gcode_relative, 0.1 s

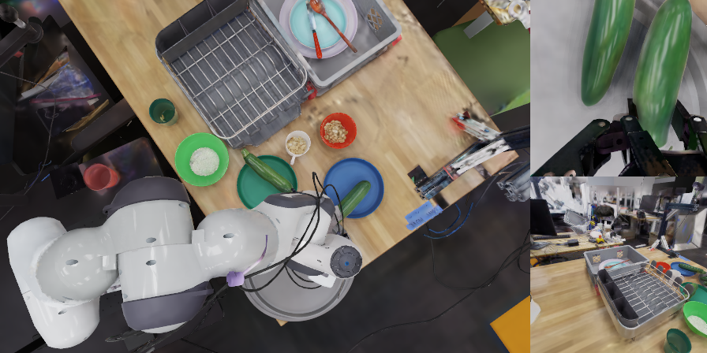R 535 -218 23, 0 1 -100, 100 -9 0, 36. Camera 438 -36 1140, 3 6 -100, 90 -43 0

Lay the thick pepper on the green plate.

G91 G1 X-1.4 Y1.3 Z3.6 A0.4 B-0.1 C-0.2 S0.1
